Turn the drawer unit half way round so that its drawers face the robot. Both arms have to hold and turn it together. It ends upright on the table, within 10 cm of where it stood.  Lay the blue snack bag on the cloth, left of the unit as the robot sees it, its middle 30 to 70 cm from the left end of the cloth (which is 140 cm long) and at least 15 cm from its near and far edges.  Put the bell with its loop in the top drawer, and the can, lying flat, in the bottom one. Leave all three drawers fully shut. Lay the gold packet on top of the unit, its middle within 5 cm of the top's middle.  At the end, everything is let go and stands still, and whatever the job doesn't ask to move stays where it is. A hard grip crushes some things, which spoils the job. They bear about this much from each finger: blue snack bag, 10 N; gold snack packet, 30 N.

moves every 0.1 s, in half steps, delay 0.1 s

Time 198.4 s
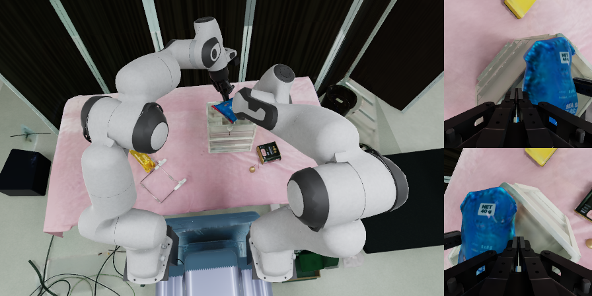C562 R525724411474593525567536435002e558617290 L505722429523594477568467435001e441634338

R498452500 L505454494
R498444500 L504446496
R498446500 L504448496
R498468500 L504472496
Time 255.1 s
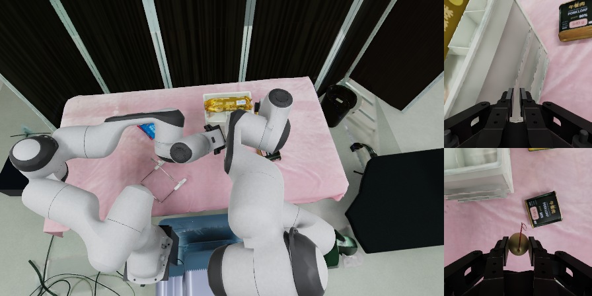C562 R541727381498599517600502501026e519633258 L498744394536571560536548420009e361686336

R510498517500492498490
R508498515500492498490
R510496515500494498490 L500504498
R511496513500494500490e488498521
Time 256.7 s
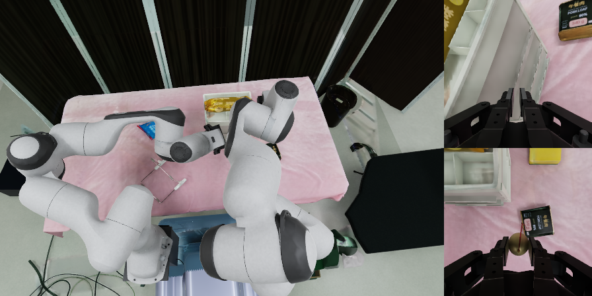C562 R544725387497598517600501509026e515631265 L498745394536572559536548420009e362682336

hold
R492500501 L498508516
R482502502 L497516530500502500500
R474502503 L499520532
R473502505 L504518523
R475500505 L503516510
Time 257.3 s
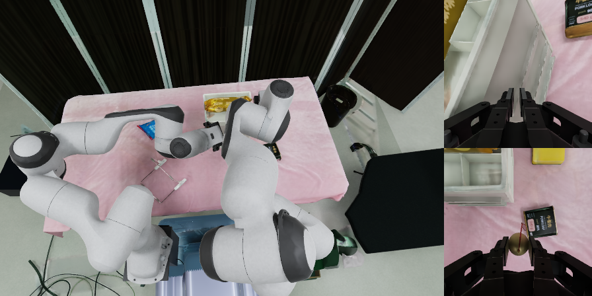C562 R540725388498599517600501509026e515631265 L497747399536572559536548420009e362683337

R475500505 L503518506
R475502503e489508495 L502518502
R475502503e486510496 L502516500
R477502504 L501510494
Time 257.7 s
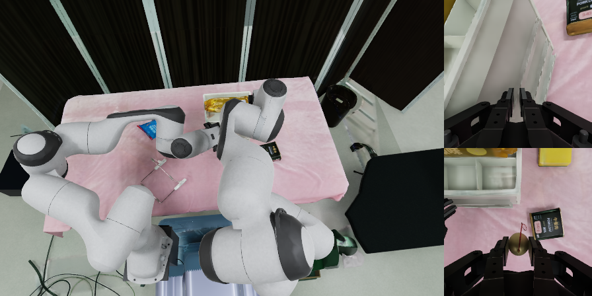C562 R535726389497599517600501509026e514632265 L497751400536572559536548420009e363684338

R475500503 L501504488
R476500501 L503504468
R476500501 L505504450
R475500503 L505502434
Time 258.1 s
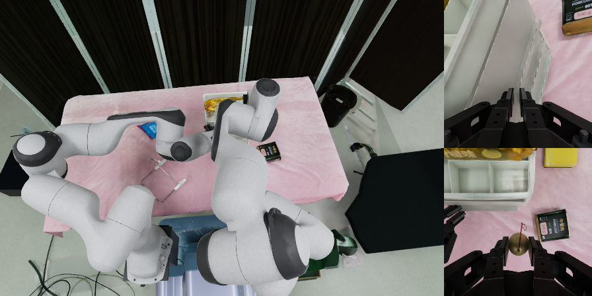C562 R531726389498599517600501509026e513633265 L498751395537572559536548420010e362684337

R475502503 L506502428
R475502503 L506502430
R479502504e490508497 L504502440
R484500502e490508497 L503502456e504476498
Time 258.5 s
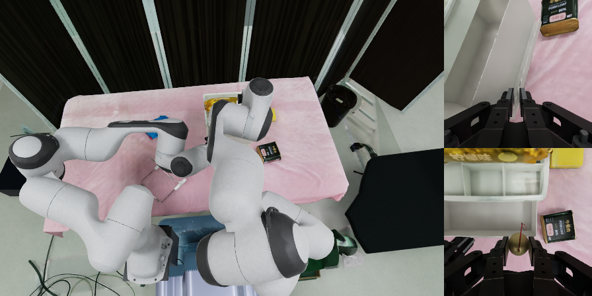C562 R526726390497598517600501509026e513633265 L499751381537572559535548420010e361683336

R484500502 L502502464e506472499
R482500502 L501502470
R484500502 L500502480
R486502502 L499500492
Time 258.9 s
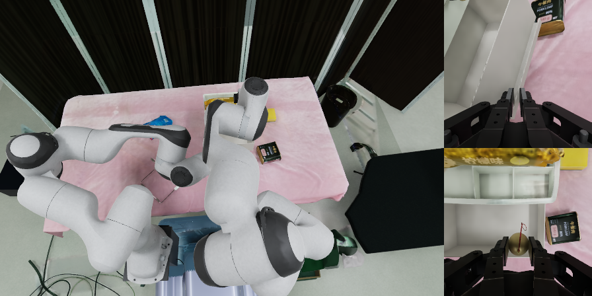C562 R523726390498599517600501509026e512634265 L499751375537572559535548420010e362680335

R484500502 L500498500
R484502502 L500496500e506480499
R486500502 L500490498e504476496
R488502503 L500486500
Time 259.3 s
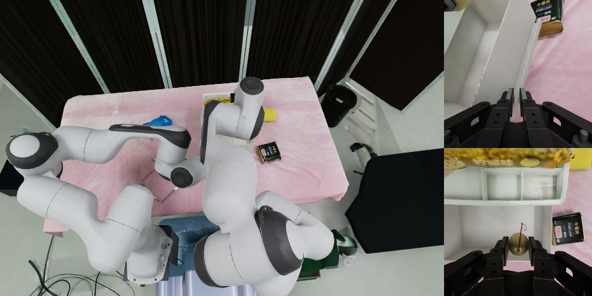C562 R520726391498599517600501509026e511634265 L499750374537572559536548420010e362679335

R486500502 L498486500
R488502503 L496490500
R494500501 L498494498
Le502488498
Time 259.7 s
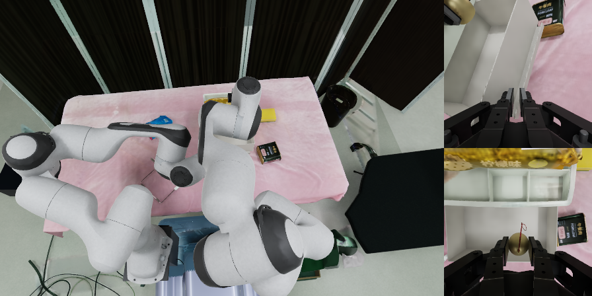C562 R518726391498599517600501509026e511634265 L499748375537572559536548420010e362676334

Le504488498
hold
hold
hold
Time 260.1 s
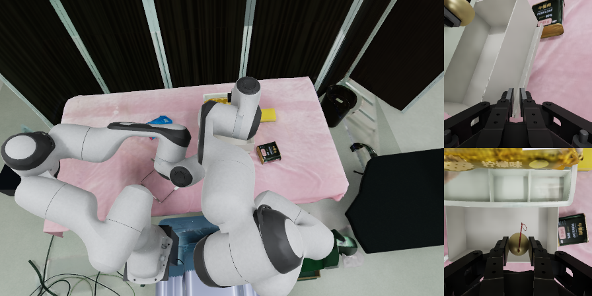C562 R518726391498598517600501509026e511633266 L499748374537572559536548420010e362675334

hold
R498530500
R496560502
R498558502
R499552506
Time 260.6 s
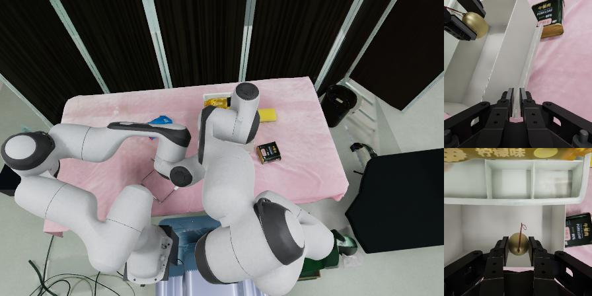C562 R518735391498598517600501509026e512632270 L499748374537572559536548420010e362675334

R495554506
R498548502
R502534502
R498530504
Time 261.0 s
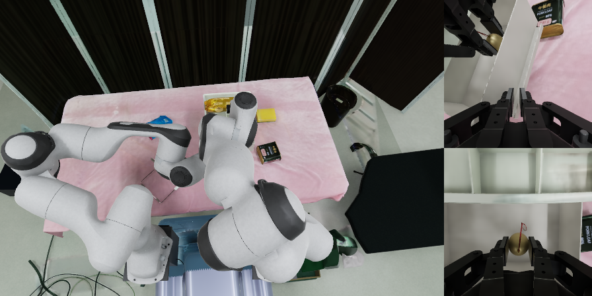C562 R518743391497598517600501509026e513629277 L499748374537572559535548420010e363675334

R496540502
R502538502
R500516502502502500514
R498506502502502500514
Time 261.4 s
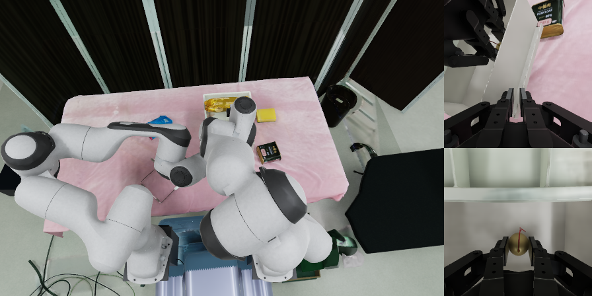C562 R518750392497598518600501508026e514627281 L499748374537572559536548420010e363675334

R498504496498500500514
R498502498498500498508
hold
hold
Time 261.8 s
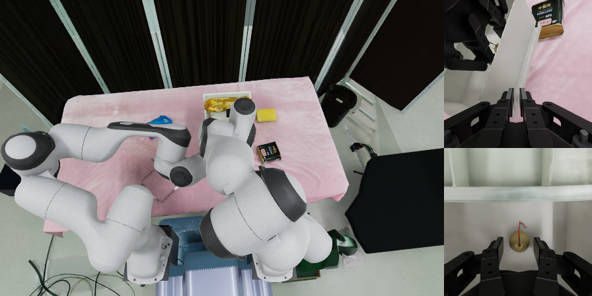C562 R517750392498598518600501508040e514627281 L499748374537572559536548420010e363675334

hold
hold
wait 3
R500474498
R500448496
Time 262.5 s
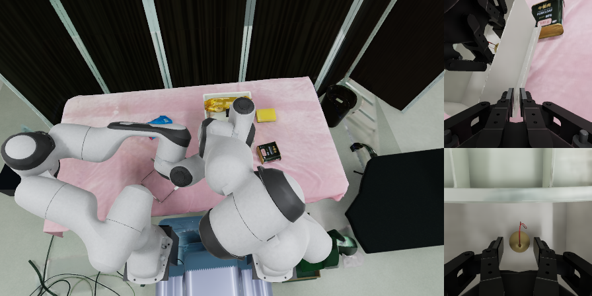C562 R518749392498598517600500508040e513629279 L499748374537572559535548420010e363675334

R499428494
R499434492
R503438494
R500436496
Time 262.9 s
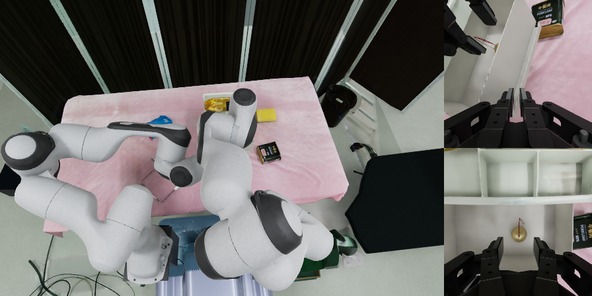C562 R518735391498598518600500508040e511632269 L499748374537572559535548420010e363675334

R498462496
R498490496
R502506498
hold
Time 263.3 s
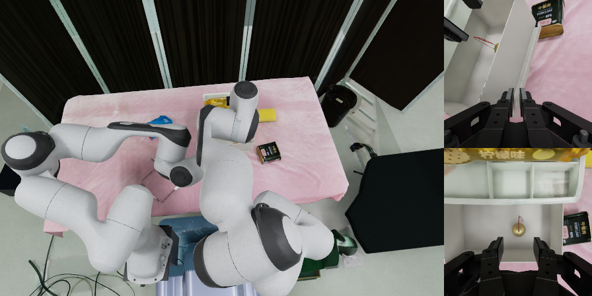C562 R518730390499598517600500508040e511634266 L499748374537572559535548420010e363675334

hold
hold
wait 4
R516500502500516502460 L498500514
R532500503500532504460 L497500526
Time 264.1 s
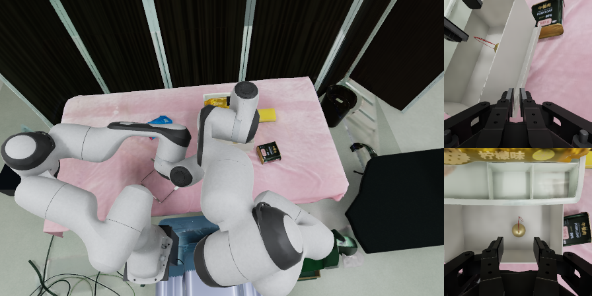C562 R518730390498598517600501503037e511633266 L499748375537572559536548420010e363675334

R542498507498536504463 L497500550502500500500
R536496506498536502472 L495500564504498500500
R534496506498536502481 L496502574506498501500e512494515
R534498504498534502489 L498502574508498501500e516494518
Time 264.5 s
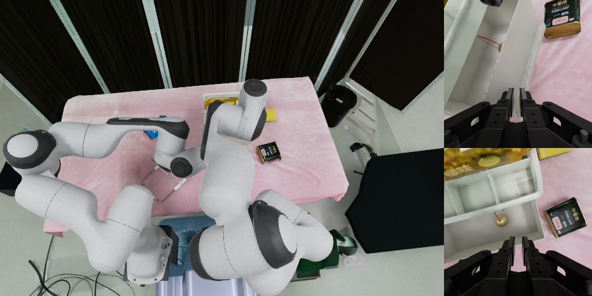C562 R526730391500599516597504476003e508634268 L498748387536570561537550422010e363675335

R522500502498520500500 L499502546506498501500
R521498506498522500500 L500500536
R528498505498532502500 L498500536504498500500
R540498506498538502500 L495500542
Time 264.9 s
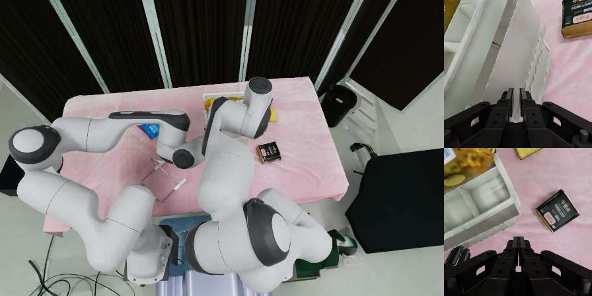C562 R532729392502599515590505457002e505636271 L497748397534568565538553424010e366674338

R540498506498538502499 L499502528
R534498506498536502499 L501502512
R534500506498536502499 L499500510
R535500508498536502499 L500496496498502500500
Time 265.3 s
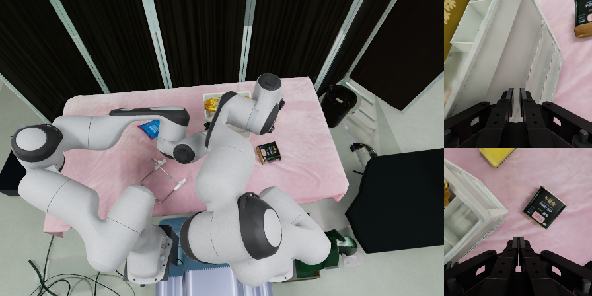C562 R540729393503599513574506433002e502636276 L497748400534568565538553424010e366674339

R535498508498536502499 L500492486496502500500
R536498506496536502499 L500490462494502499500
R536498506496536504499 L500492446492504499500
R537498508498536502499 L494510447492504497500
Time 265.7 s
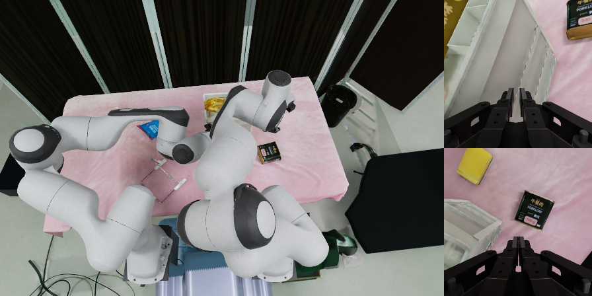C562 R548729393504599509553506416002e500637281 L498747394536570561536550421010e365675337

R537498508498536502499 L490524463494504495500
R534500506498536502499 L484548480497504492500
R532500505496534502499 L483564490497502488500
R519500506498522502499 L486548498497502490500
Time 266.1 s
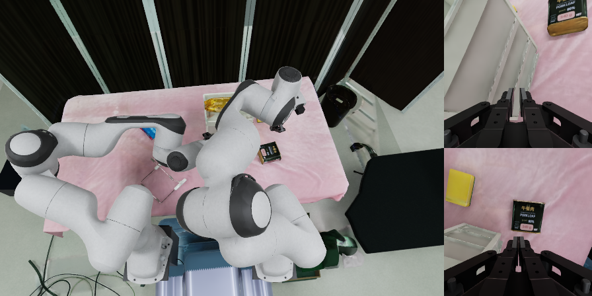C562 R555728394504600507529506404002e499637287 L496756388541570558537545419010e362678334

R521500506498522502499 L490544503499502490500
R526500505498528502499 L487544507499502492500e490532497
R524500505498522502499 L490546501499502492500e492530497
R519500506498520502499 L495536508499502494500
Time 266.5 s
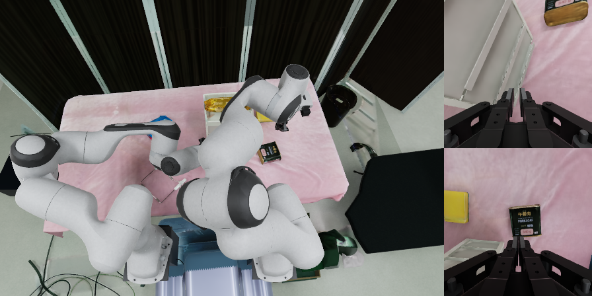C562 R560728395503600505513505401002e499637292 L493766389546569556538541417010e359684333

R517500506498522500499 L497528512
R520502504498520500499 L497532510500500496500
R516500504498514500499 L499522506e492538495
R510500503498512502499 L499516508
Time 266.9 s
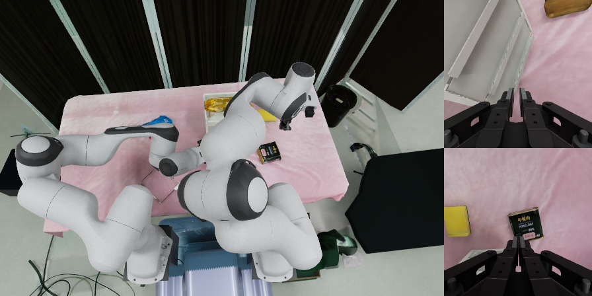C562 R564728396503600504499504400002e499637296 L492771391547568556539541418010e359689334

R510500503498512502499 L499512510
R514502504498512500499 L499510512
R512500503500512500499 L503510508
R510500503498512500499 L503510508
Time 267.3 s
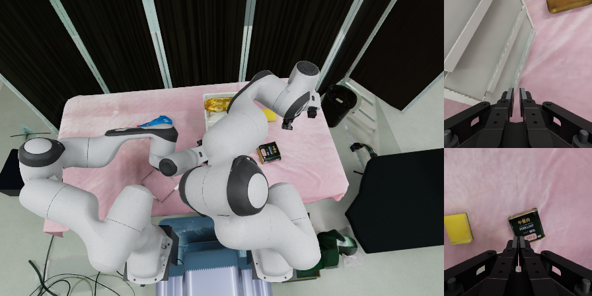C562 R566728396503600503490504401002e499637298 L491774393547568556539541418010e359692334

R510500503498510500499 L503512508
R510500503498508500499 L501510506
R504502502 L502504504
hold
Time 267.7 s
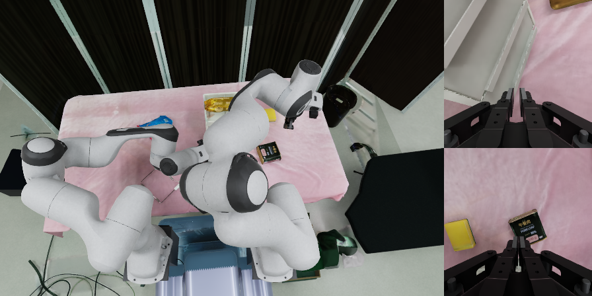C562 R567728396503600503485503401002e499637300 L491776394547568556540541418010e359694335

hold
hold
hold
hold
hold
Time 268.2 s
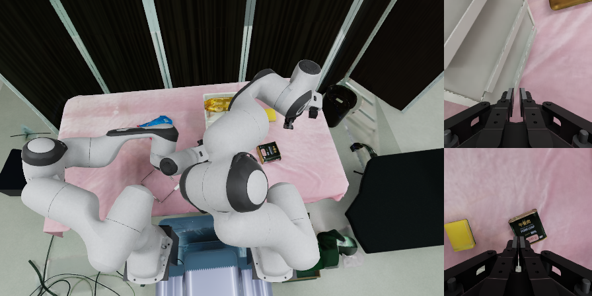C562 R567728396503600502484503401002e499637300 L492776394548568556539541418010e359694335

hold
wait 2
R516500502500516502499 L498504514498502498500
R532498503500532504499 L499508528
R542498507498536504499 L499514532
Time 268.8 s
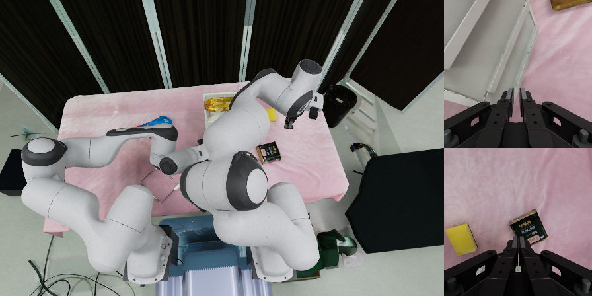C562 R570728396502600502472502404002e500637303 L491776397548567556540540418010e359695335

R535498510498536504499 L504518521
R515500506498520502499 L505518507
L502518504
R496500500 L500518500
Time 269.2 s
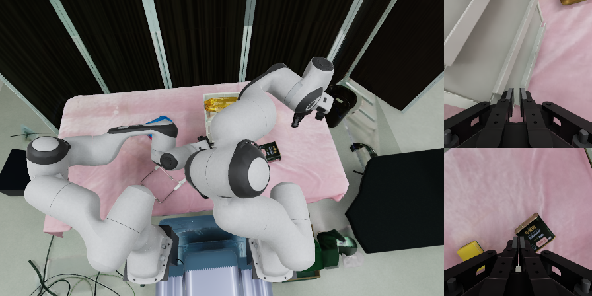C562 R575728398501600500457500409002e501637308 L491779400548568556539540417010e360697337

L502518498
L503510492500502504500
L503504488499502508500
L505502472498500520500
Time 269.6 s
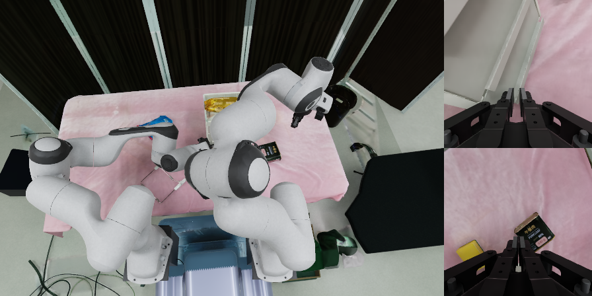C562 R575728398501600500458500409002e501637308 L491781399547569555538541417010e362696339

L506502460497500530500
L510500445497498530500
L509498439498500522500
L503500434499500510500
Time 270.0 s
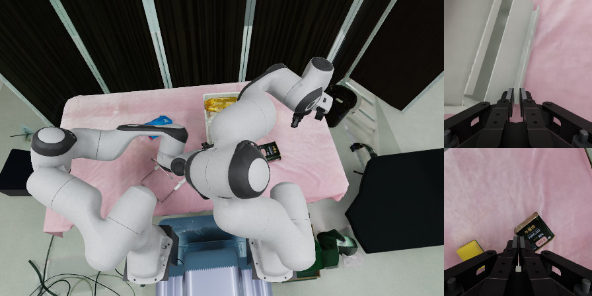C562 R575728398501600500458501409002e501637308 L493781389534577554529546416009e365689343

L499502434
L499502439
L500502446
L500502460
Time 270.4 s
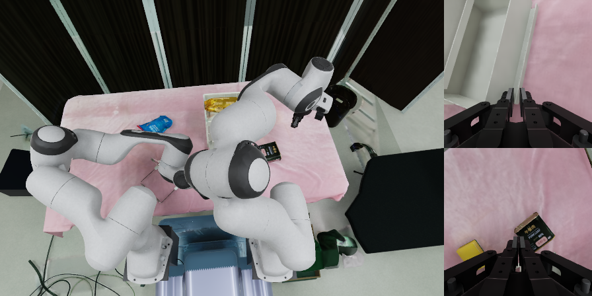C562 R575728398501600500458501409002e501637308 L494781376533577554529546416009e366687343

L499502472e513474509
L498502484e517468510
L499502488
L503498494
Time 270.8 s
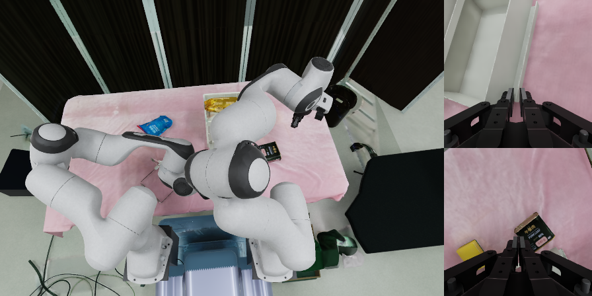C562 R575728398501600500458501409002e501637308 L494781372533577554529547416009e367684344

L500496496
L498486496e508470501
L498478498e508462497
L498470496
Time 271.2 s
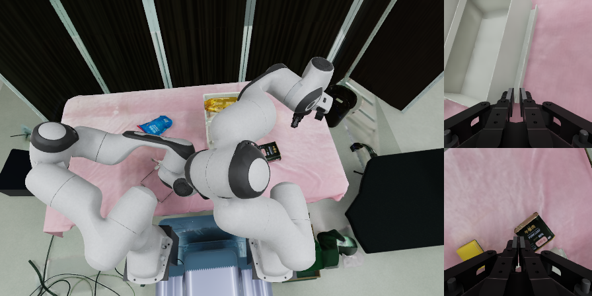C562 R575728398501600500458501409002e501637308 L494779371533577554529547416009e368681343

L499468492
L497472490
L495478493e503468490
L498484496e511466495
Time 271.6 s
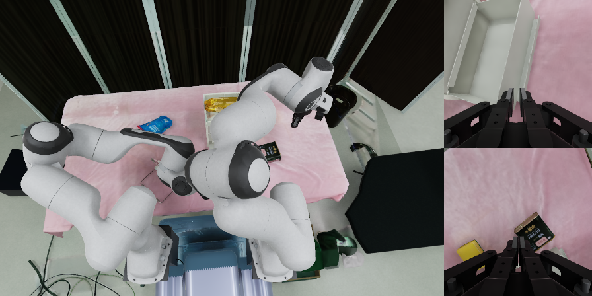C562 R575728398501600500458501409002e501637308 L494773370533577554529546416009e368676341

L500486496
L500488496
L499488494
L497486494
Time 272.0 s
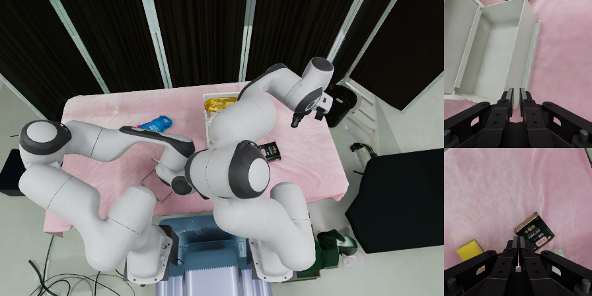C562 R575728398501600500458501409002e501637308 L494770370533577554529546416009e368672340

L498490496e509472495
L498496498e512474499
hold
hold
